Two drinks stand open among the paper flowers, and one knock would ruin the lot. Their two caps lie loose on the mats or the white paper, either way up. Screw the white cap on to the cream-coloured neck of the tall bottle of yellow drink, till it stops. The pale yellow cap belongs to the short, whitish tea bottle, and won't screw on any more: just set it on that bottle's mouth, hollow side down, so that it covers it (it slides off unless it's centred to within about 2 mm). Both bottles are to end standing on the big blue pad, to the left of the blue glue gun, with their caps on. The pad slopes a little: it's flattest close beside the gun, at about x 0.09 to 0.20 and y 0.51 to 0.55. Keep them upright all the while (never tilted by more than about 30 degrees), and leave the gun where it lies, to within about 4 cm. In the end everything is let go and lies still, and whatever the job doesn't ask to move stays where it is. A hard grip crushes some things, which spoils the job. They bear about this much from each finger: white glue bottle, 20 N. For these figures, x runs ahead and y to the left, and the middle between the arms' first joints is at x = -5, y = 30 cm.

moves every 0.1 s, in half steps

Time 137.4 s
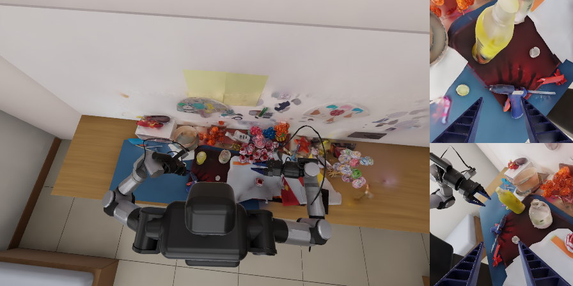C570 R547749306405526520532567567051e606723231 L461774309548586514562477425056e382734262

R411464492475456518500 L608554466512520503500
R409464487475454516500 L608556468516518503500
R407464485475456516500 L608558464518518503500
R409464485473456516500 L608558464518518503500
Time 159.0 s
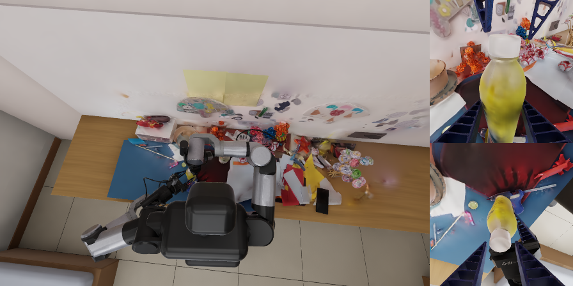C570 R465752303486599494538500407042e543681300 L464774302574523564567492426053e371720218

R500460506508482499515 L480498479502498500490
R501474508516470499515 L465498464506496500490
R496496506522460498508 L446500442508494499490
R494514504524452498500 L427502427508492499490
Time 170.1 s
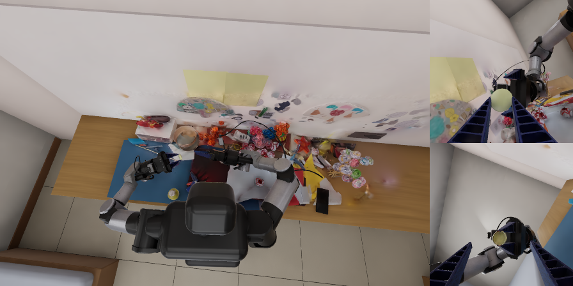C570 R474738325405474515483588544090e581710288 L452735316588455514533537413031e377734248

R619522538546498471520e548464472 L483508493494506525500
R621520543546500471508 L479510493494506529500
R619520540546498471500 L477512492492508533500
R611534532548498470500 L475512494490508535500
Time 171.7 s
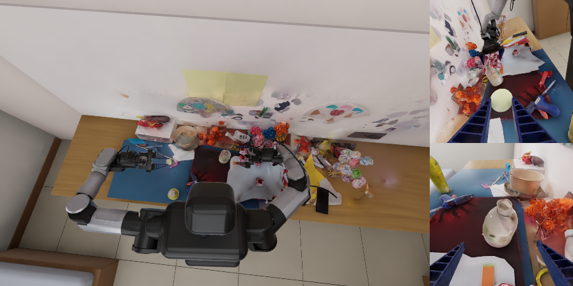C570 R532785332406532512512500599103e593713276 L437742312597526500492529405031e366695251

hold
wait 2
R484510501
R466520502
R446530504
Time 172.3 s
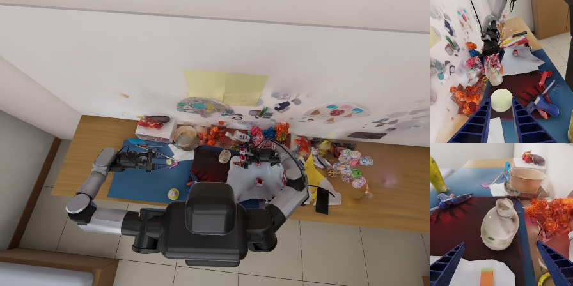C570 R527788333406532512513500599103e592715277 L437742312597526499492529405031e366695251

R436536505
R434538505
R438538504
R454528503
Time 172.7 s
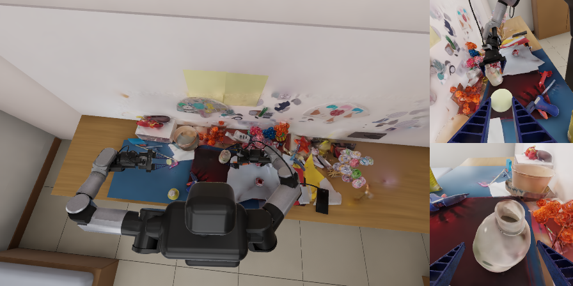C570 R514796334406532511512500599103e586721280 L437742312597526499492529405031e366695251

R470520502
R488510505500500500494
R496504502500500500494
R500500500500500498488
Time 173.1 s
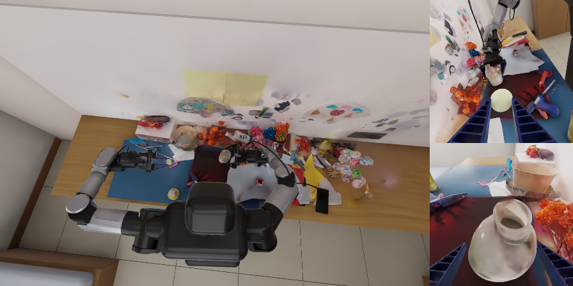C570 R512798334406532511512500599096e584723281 L437742312597526499492529405031e366695251

R498500500500500500488
R500498500500500500488
R500500500500500500488
R500500500500500500488
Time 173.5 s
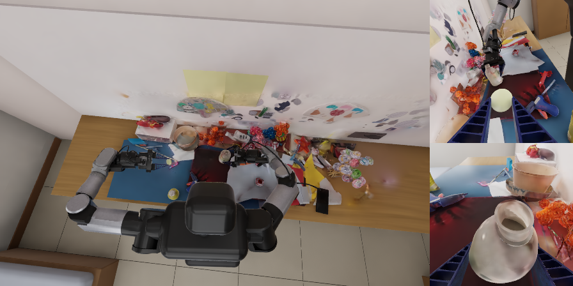C570 R511797334406532511512500599080e584722281 L437742312597526499492529405031e366695251

R500500500500500500488
R500500500500500500488
R500500500500500500488
R500500500500500500494
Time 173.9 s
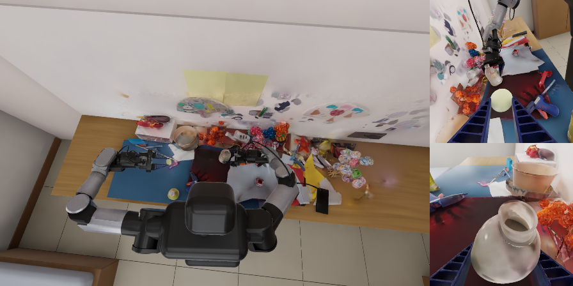C570 R511797334406532511512500599074e584722281 L437742312597526499492529405031e366695251

R500500500500500500494
R502494500500500500494 L496508498498500506500
R504486500500500500504 L490516499499502512500
R502468498 L490518499499504514500
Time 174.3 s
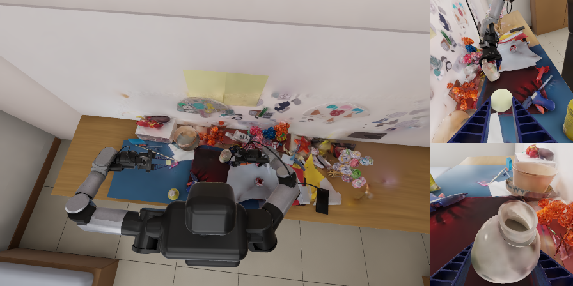C570 R512796334406533512512500599074e585720280 L435744311595532498489528405031e366694252

R498452494 L488516499497502514500
R475448482500494500500 L484522497495504518500
R454452473502492500500 L482530497496506522500
R421464462502488502500 L480530497496506524500
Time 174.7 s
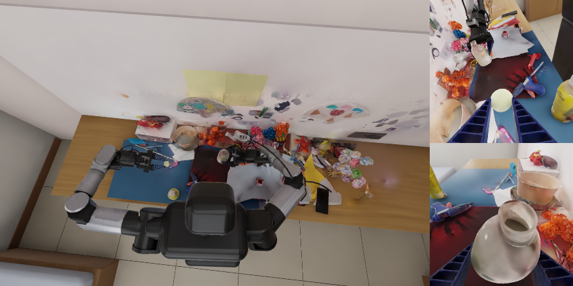C570 R506788330406534509509499600074e589713280 L431750310589546494482522404031e366692253

R403478455500486500500 L480530497496506524500
R390484452500486500500 L480530497496506524500
R390486452502486500500 L480530497496506524500
R390488450500484500500 L482530495496506524500
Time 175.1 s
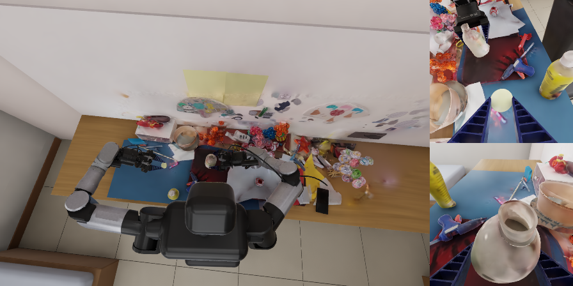C570 R485786321406535501500498600074e584712285 L426757310578562489475514404031e367691256

R388486450500484502500 L482530495494506525500
R390490452502486500500 L483530493494508525500
R392492452502486500500 L486528495496508522500
R390494454502482500500 L488528495496506522500
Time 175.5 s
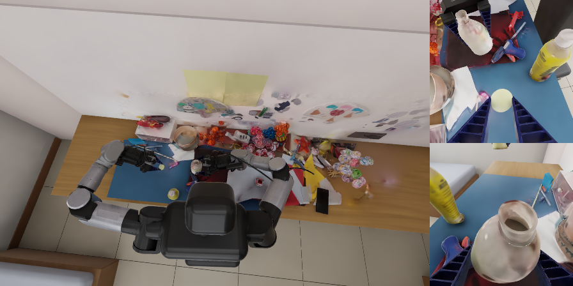C570 R462785312407535492490498599074e573714291 L421764309564575483469504405031e368692258

R391498456502482498500 L488530495496506522500e507496518
R393500460502484498500 L497524492495506516500e507496518
R395502459502484498500 L506520494497504512500
R405510463502486498500 L510520493499504510500
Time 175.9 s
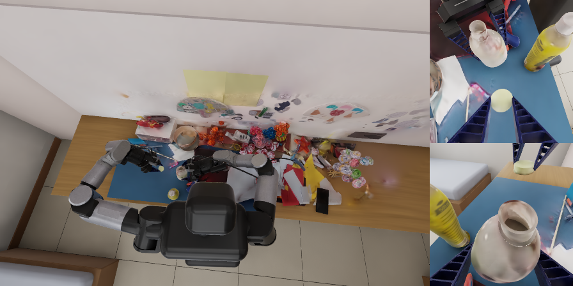C570 R440786303409537481478497598074e555716297 L419769308553582478467497406031e369692261

R415516468502486500500 L512520493497504508500
R440530480502490500500 L518514493
R459538487502494498500 L523508490
R482544495 L525508490
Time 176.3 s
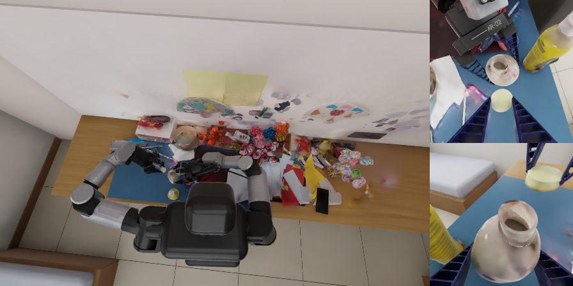C570 R429791299411538476473496596074e542720296 L422771306550583477466495406031e369693262

R494542496 L525510490
R502532502 L520510493
R500520498 L516506495498502500500e505492508
R498508498e501520490 L512504495e505490508
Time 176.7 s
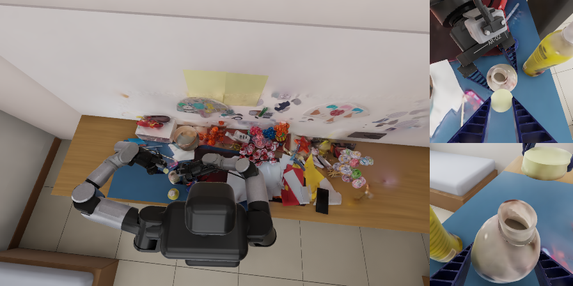C570 R429798299411538476472496596074e539725294 L425773305550583476465494406031e370693263

R498506496e503518492 L510502497
R500504498 L508502497
R502504500 L506500498
R502504500 L504500500
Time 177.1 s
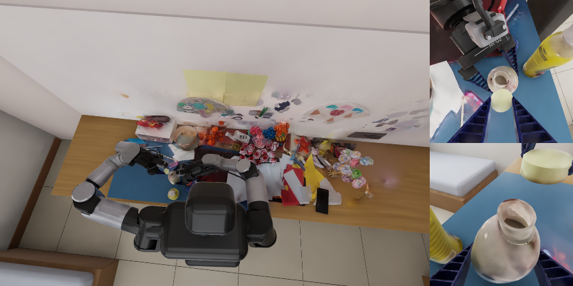C570 R428798298411538475472496596074e539727293 L426773305550583476465494406031e370692264

R502504500
R502504500
R502504500
R502504500
R502504500
R502504500500500500530
R502504500500500500530
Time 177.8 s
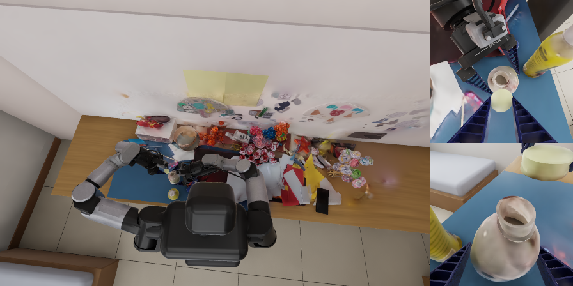C570 R429799299411538476472496596093e539727293 L426773305550583476465494406031e370692264

R500500498500500500519
hold
hold
hold
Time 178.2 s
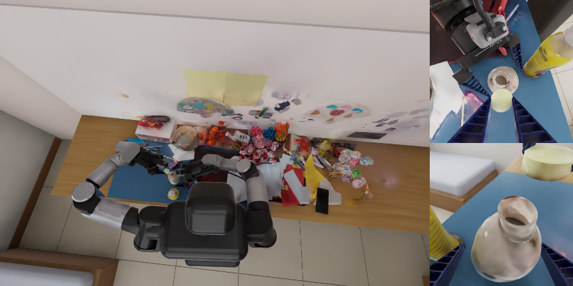C570 R428799298411538476472496596103e539727293 L426773305550583476465494406031e370692264

hold
R518498505
R537496509
R533498510
R518498503
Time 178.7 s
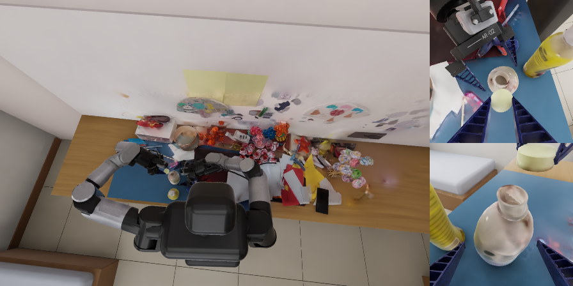C570 R434798300411538476472496596103e544726294 L426773305550583476465494406031e370692264

R508498499
hold
hold
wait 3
L510502495500500498509
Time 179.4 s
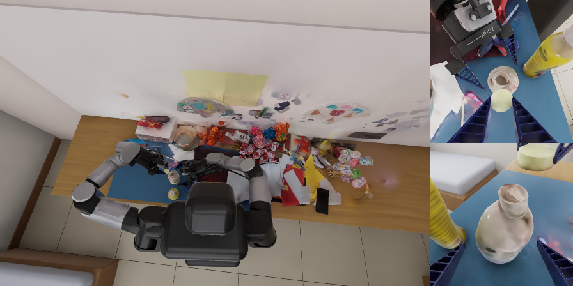C570 R434798300411538476472496596103e544726294 L427773305550583476465494407031e370693264

L518506493
L525508488500500496500
L527510486500500494500
L525512484
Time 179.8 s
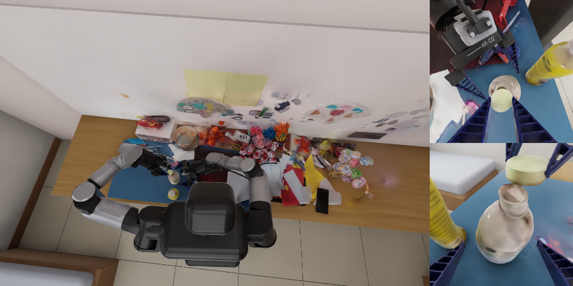C570 R434798300411538476472496596103e544726294 L431774303553582476465496407031e370693264

L523512486498498496500
L511508491
L502506496
L500504498
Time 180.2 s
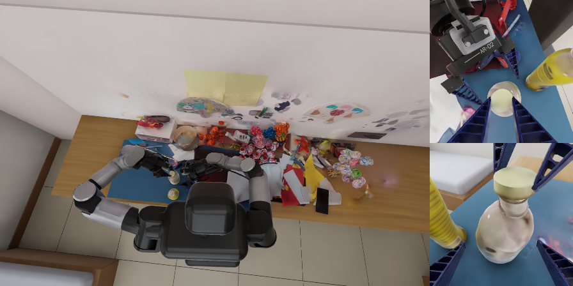C570 R434798300411538476472496596103e544726294 L434776301554580476465496406031e370694264

hold
hold
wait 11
L500500500500500500514
L500500500500500500505
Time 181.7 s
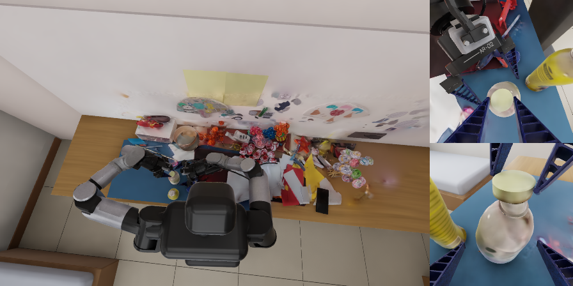C570 R434798300411538476472496596103e544726294 L434776301554580476465495406038e370694264

hold
hold
hold
hold
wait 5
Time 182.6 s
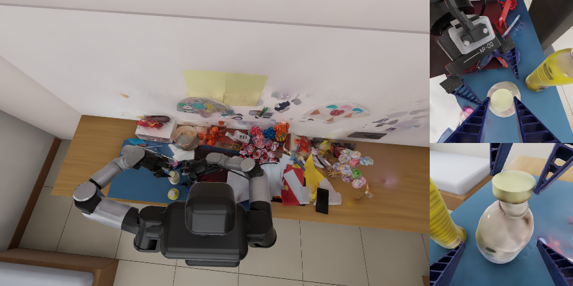C570 R434798300411538476472496596103e545726294 L434776301554580476465495406036e370694264

R508492501 L500500500500500500514
R516486505 L498500500500500500514
R527476510 L494488502500500500507
R533468512 L490476505
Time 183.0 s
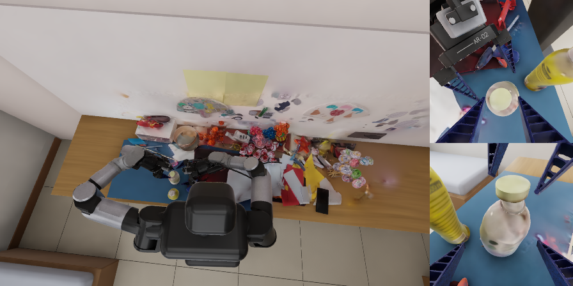C570 R439794301411538475472496596103e549723295 L433775301554580476465495406049e370694263

R533468512 L485462511
R531468508 L481454511
R521476507 L485462511
R512484505 L491474509
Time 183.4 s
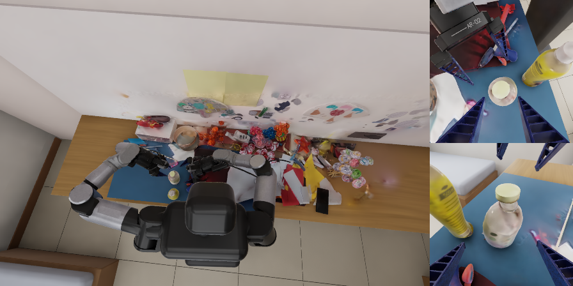C570 R445789303411538476472496596103e555718296 L430768303554580476465495406049e369690262

R506492500 L496488504
L498494504
hold
hold
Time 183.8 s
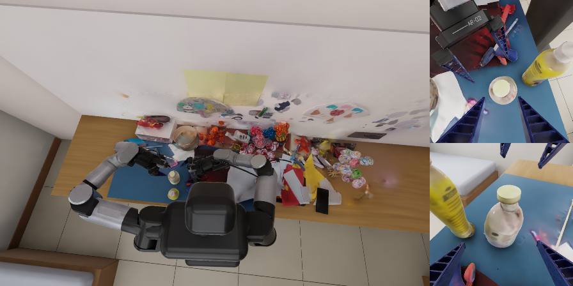C570 R445789303411538475472496596103e556718296 L430767303554581476466495406049e369690262

hold
hold
hold
hold
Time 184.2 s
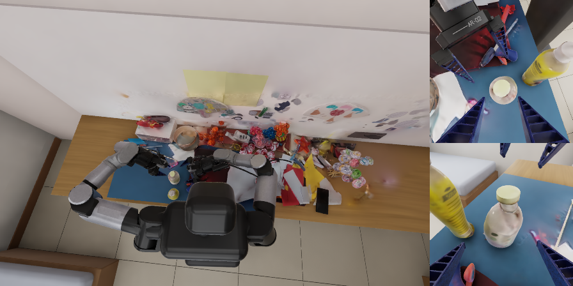C570 R445788303411538476472496596103e556717296 L430767303554580476465495406049e369690262

hold
hold
hold
hold
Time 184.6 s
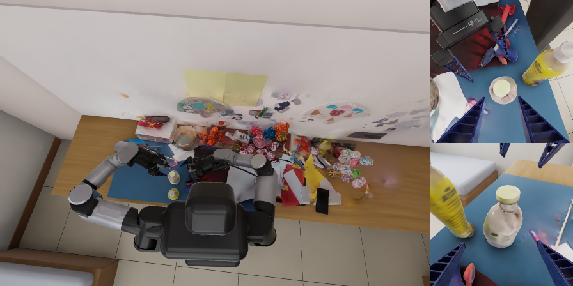C570 R445788303411538476472496596103e556717296 L430767303554580476465495406049e369690262

hold
hold
hold
hold
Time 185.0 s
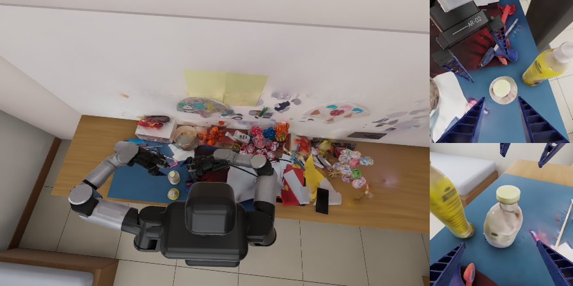C570 R445788303411538476472496596103e556717296 L430767303554580476465495406049e369690262

done
